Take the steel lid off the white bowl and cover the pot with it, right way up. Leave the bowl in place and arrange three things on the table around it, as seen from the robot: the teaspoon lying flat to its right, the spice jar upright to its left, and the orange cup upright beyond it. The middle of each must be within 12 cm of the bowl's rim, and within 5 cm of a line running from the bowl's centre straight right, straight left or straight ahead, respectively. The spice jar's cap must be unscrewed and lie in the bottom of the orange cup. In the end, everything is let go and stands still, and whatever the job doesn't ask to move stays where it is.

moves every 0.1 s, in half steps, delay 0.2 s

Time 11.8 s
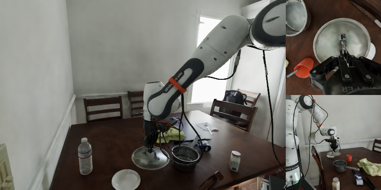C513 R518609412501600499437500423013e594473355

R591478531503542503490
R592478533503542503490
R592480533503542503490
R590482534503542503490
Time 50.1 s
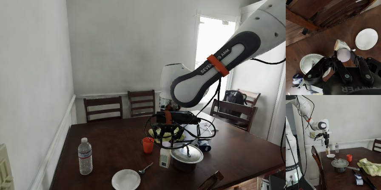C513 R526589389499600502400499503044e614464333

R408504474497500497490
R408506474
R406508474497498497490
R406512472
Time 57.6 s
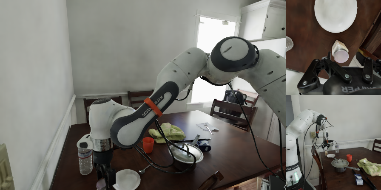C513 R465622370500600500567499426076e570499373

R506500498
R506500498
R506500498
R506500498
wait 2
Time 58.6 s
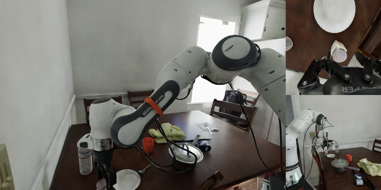C513 R466621369501600500567499425076e571498373

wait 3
R496502500
R496502500494498507500
R493502498489496511500
R493502498482494520500
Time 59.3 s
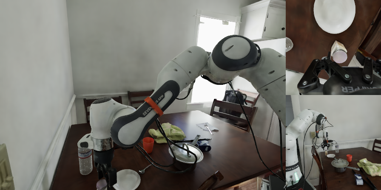C513 R466621369501600499566499425076e571498373

R494500500473492525500
R494500496466490533500
R493498494461488537500
R489500489457488538500
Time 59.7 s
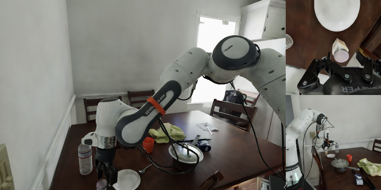C513 R465621371488599488569499428076e576499379

R483502485456486541500
R476500483452486542500
R471498481451486545500
R467494483453488544500
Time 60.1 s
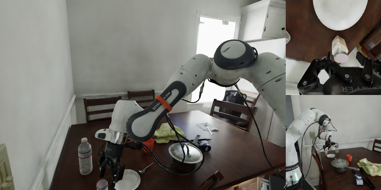C513 R467622371476593471573498432076e584503389

R464490484455490543500
R463486487461494539500
R461482489466496535500
R463480493475498525500
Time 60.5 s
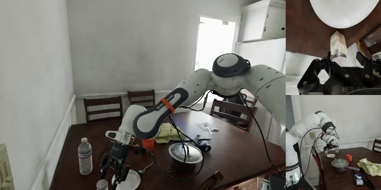C513 R466624369463579451578498438076e592516402

R464478497484500519500
R466476500490500513500
R467476502494502511500
R470476505495502508500
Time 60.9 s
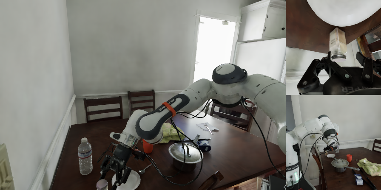C513 R466624368459573445579498439076e596523406

R471478509497502508500
R478484509496502506460
R485492506498500505460
R494498502497500503460
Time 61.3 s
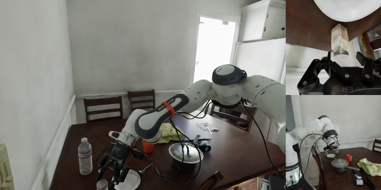C513 R462621369457571445578500438068e596525407

R500502500498500501460
R504502499500500500460
R504500499501498497460
R504500499501498497460
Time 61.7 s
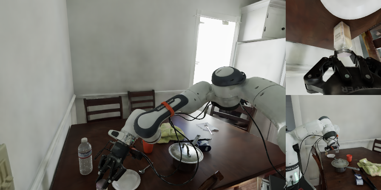C513 R461621369455570444578500438043e596526407

R504500499501498497460
R504500499
R504500499
hold
hold
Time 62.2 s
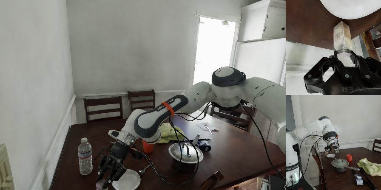C513 R462621369456570444578500438043e596527407

R503494501
R501486502
R501470504
R503456503
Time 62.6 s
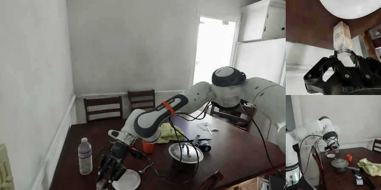C513 R461620368456570443579499439043e596526407

R506442504
R508434505
R510450505
R513470501502504495490
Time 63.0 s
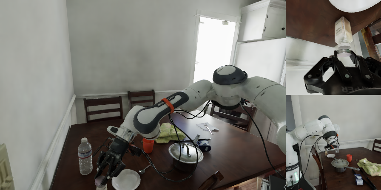C513 R460613369456569443580501440043e597524407

R514488499500506496490
R516498496500506494490
R514500499498506494490
R513500499499506496490
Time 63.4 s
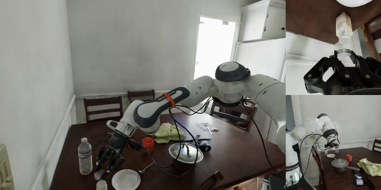C513 R460610369456570443580502440043e598521407

R511498502
R508498503
hold
hold
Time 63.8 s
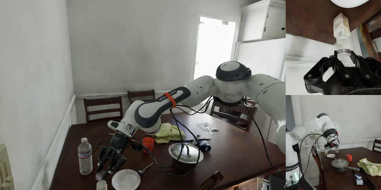C513 R462610369457570443579499439043e599520407

R496500500
R496502500
R496502500
R496502500
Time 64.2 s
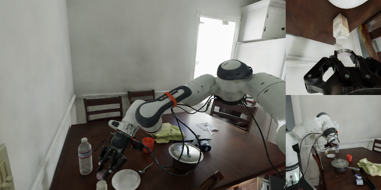C513 R462610369456570444579500438043e599519406

R496502501
R496502500
R497502499
R497502499
R502492512504498499490
R507482523507498497490
R515482544518494491490
R524484562527492487490
R536494581538488481490
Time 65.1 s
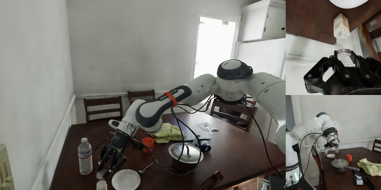C513 R462609370456571445578501438043e599517405

R543506593549484477490
R545518600554484473490
R544524601556484472490
R541526600557484471490
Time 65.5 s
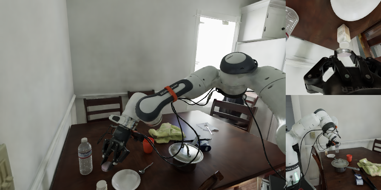C513 R466608381464583457582506443043e598509401

R543528599557484471490
R544528601555486470490
R545530600555486470490
R545532600555486470490
